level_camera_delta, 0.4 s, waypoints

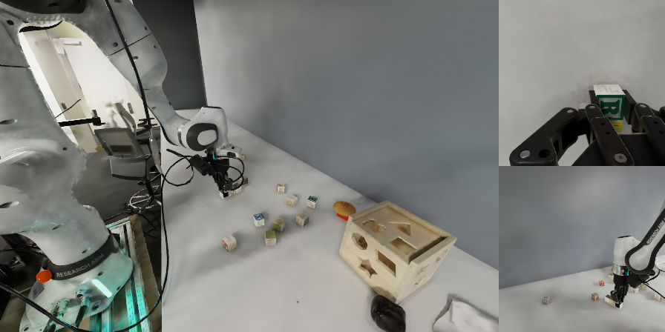R -125 427 614, 0 100 0, -60 0 80, 30. Camera 450, -2 45 89, 100 4 0

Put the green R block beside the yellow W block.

R498500499500500500526
